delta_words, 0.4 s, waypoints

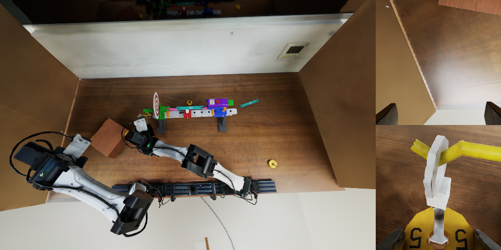R -269 822 307, -28 50 82, 95 3 30, 48. L -477 617 84, -48 84 25, 78 54 -32, 62. Camera 909, -1 94 35, 100 1 0

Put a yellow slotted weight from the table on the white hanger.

R left 3 up 1 away 10 tipleft 1 close 12 L right 0 tipaway 0 open 1
